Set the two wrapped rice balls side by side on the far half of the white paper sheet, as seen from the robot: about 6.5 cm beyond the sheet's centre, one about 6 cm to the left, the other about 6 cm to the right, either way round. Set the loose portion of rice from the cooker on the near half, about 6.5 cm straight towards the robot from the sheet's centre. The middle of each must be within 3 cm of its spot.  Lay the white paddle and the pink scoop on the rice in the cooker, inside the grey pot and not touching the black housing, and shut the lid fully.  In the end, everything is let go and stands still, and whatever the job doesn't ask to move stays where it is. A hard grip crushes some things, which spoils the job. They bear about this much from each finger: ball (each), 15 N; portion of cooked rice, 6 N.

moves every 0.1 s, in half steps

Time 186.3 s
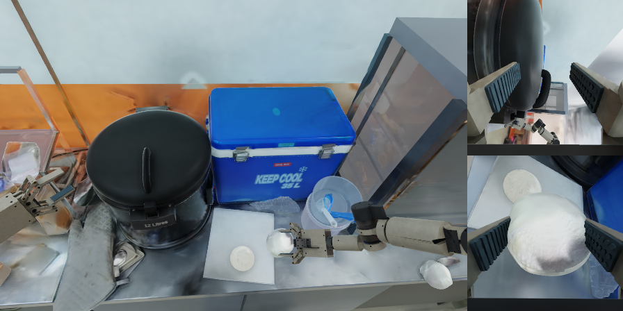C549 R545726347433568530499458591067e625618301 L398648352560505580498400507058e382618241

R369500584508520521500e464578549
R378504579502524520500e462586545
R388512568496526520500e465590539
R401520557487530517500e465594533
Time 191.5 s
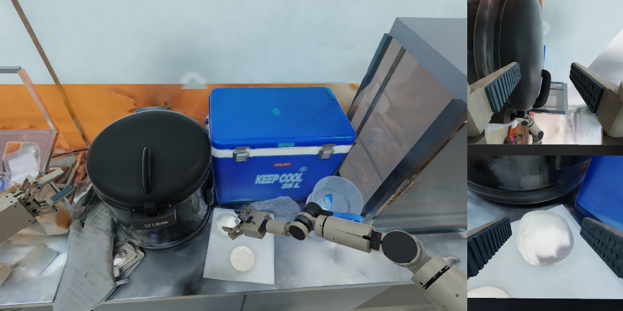C549 R505734370436563544551493585075e610655313 L398648352560505580498400507058e382618241

R517472489533476485500e508452495
R529470486540470481500e513438491
R544474479542466475500e513428483
R560478473544462471500e514420475
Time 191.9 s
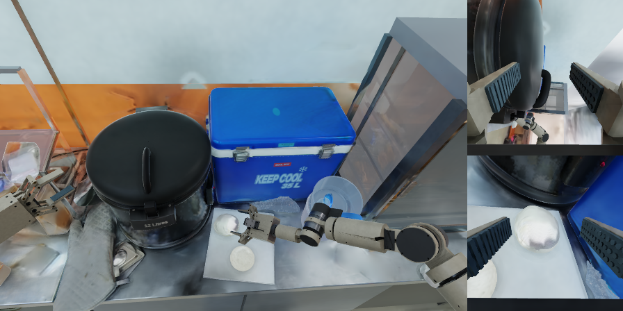C549 R512728366435560547526460588075e613642310 L398648352560505580498400507058e382618241

R579484468543460469500e515414467
R601492464537458465500e515412457
R623500459529460462500e520414451
R644506453521462460500e522418446
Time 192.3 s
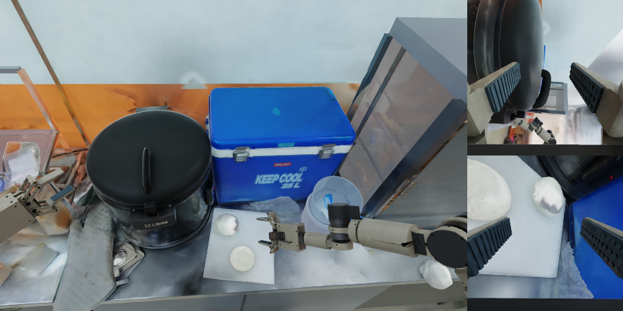C549 R536728356438566542485438577075e616624301 L398648352560505580498400507058e382618241

R662510448513468459500e523422440
R671508443507476462500e521430437
R671504439501482466500e521438437
R659500436494486469500e521448439
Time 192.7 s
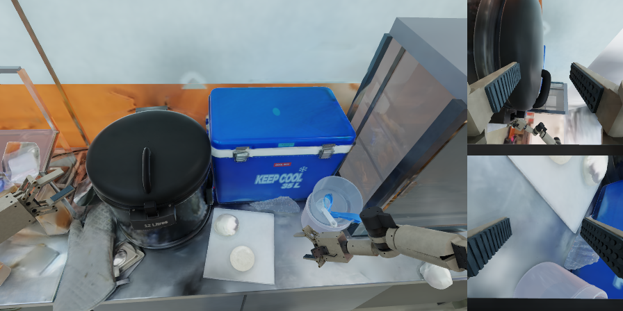C549 R572730343451581533455444570075e621609288 L398648352560505580498400507058e382618241

R639496435492492475500e518458445
R613494441492496479500e516468453
R582496454493498485500e511478465
R546498473494500494500e506488480
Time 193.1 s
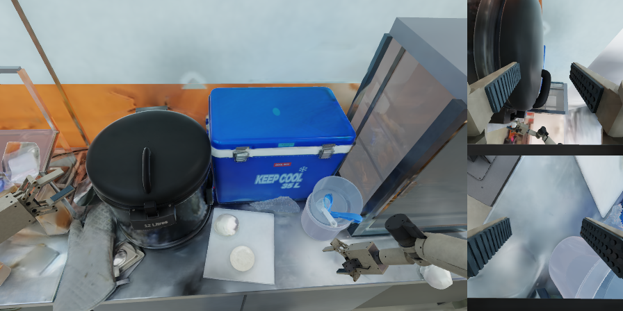C549 R593729331461588526446455571075e624603279 L398648352560505580498400507058e382618241

R517498491e502496494
hold
hold
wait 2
R510498507500504500500e506498502
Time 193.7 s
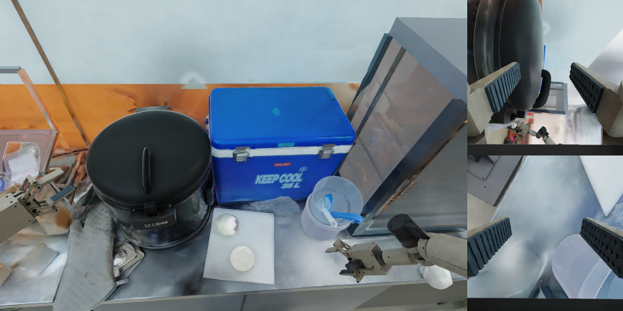C549 R595729331462589526446456572075e625602279 L398648352560505580498400507058e382618241

R538494521498522504500e519496508
R575490538493544510500e535496513
R610488551489562515500e549496518
R642488553486578521500e563496521
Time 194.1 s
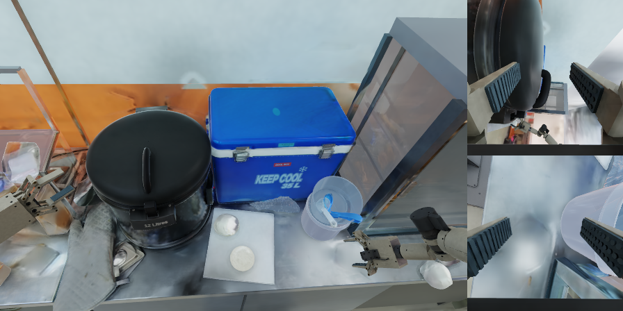C549 R614727339465587534481458589075e633602282 L398648352560505580498400507058e382618241

R667490545486590525500e577496520
R684494530486598529500e587500519
R692502513485602533500e591504515
R693510493487604533500e593508511
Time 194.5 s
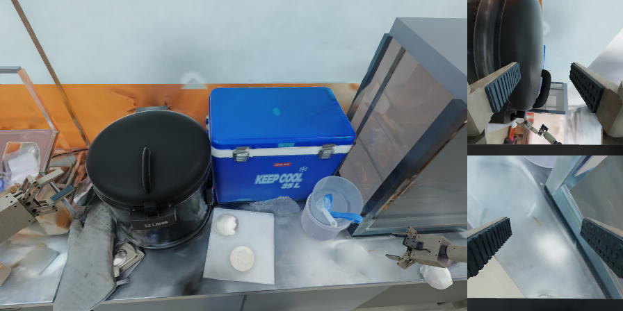C549 R653726344477585547556472578075e651602285 L398648352560505580498400507058e382618241

R685516472489600533500e592512507
R668522457492592531500e586516503
R649524447492582527500e576516498
R619522445494568524500e564516497
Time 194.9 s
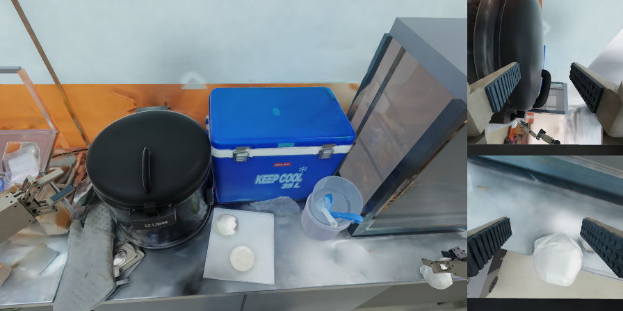C549 R687731335491585553596494526075e668605286 L398648352560505580498400507058e382618241

R586518452497550516500e546514496
R548512470497528508500e526508496
R517504489500510504500e510504499
hold
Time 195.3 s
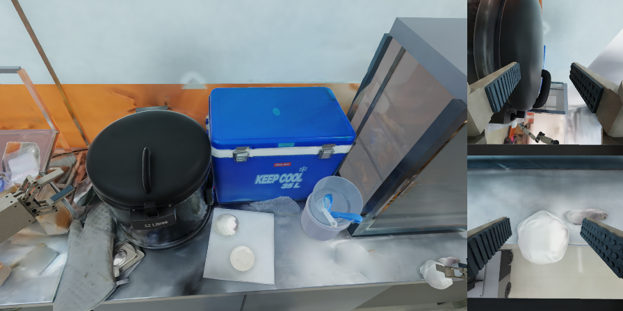C549 R696733330495585553600500508075e674607285 L398648352560505580498400507058e382618241

hold
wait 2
R500512498
R498524496
R496524496
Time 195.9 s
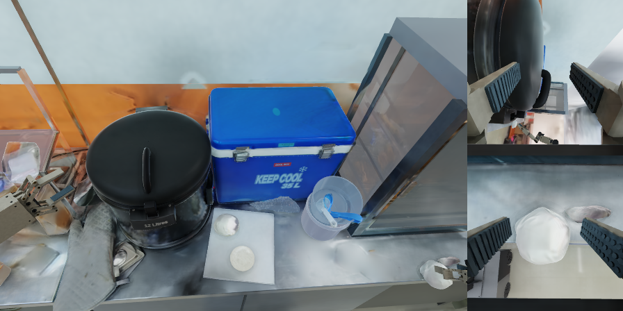C549 R696736330496585553600500508075e677608286 L398648352560505580498400507058e382618241

R496522496
R496520496
R498518496
R498514498
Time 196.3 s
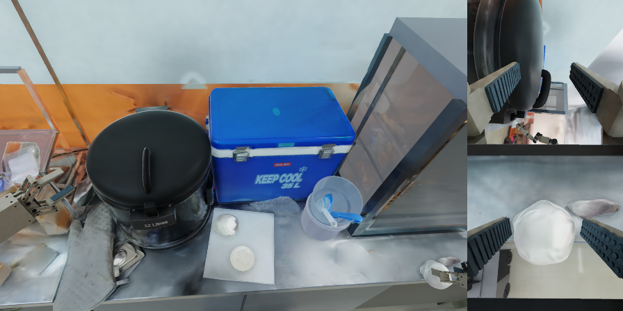C549 R696740329496585553600500508075e681611287 L398648352560505580498400507058e382618241

R498512498
R500512500
R500512500
R500512500
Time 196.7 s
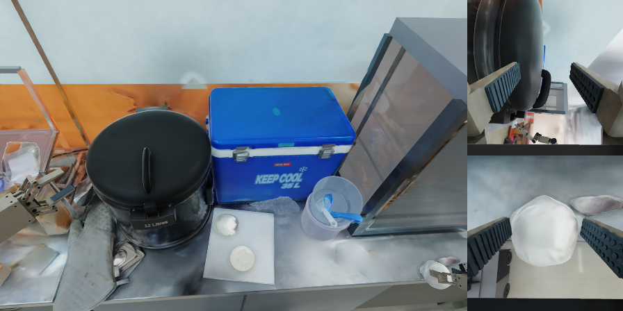C549 R696742329496585553600500508075e683613288 L398648352560505580498400507058e382618241

R500510500
R498508500
R498508500
R500508500
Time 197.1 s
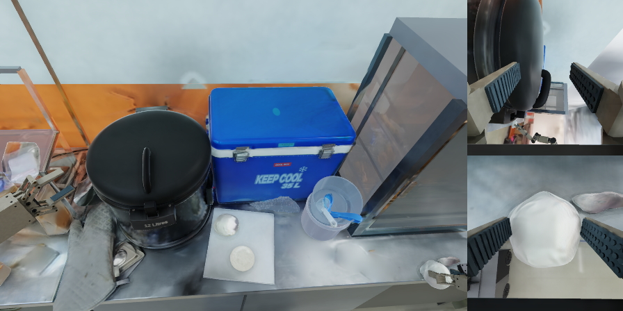C549 R696744329496585553600500508075e684614289 L398648352560505580498400507058e382618241

R500506500
R500504500
R500504500
R500506500
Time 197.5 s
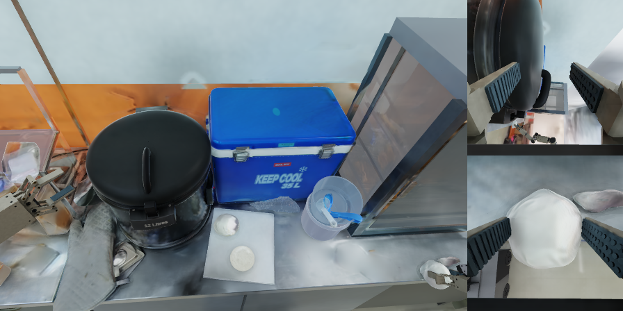C549 R696745329496585553600500508075e685615290 L398648352560505580498400507058e382618241

R500506500
R500504500
R500504500e507498492
R500504500e509500493
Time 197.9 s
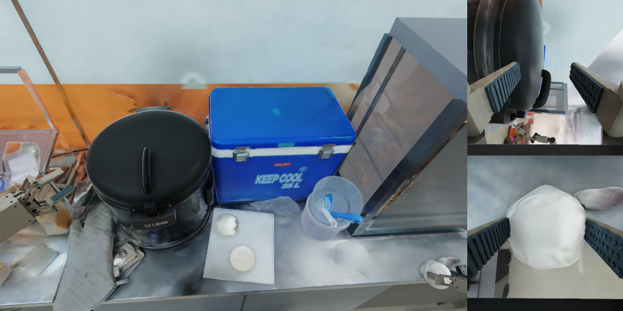C549 R696746329496585553600500508075e686616290 L398648352560505580498400507058e382618241

R500504502
R500504502
R500504500
R500506500
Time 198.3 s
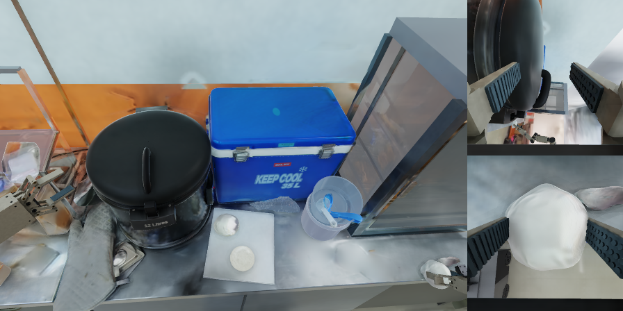C549 R696747329496585553600500508076e687616290 L398648352560505580498400507058e382618241

hold
hold
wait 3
R498498500498500500495
R498498500498500498495
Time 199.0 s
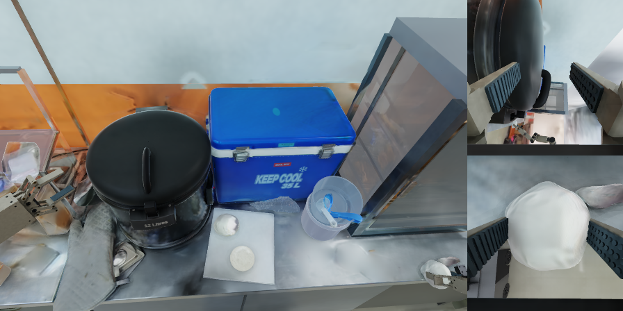C549 R696747329496585552600500508075e687616290 L398648352560505580498400507058e382618241

R498498500500500498495
R498498500500500500491
R500488500498500500495
R500476500498502500491
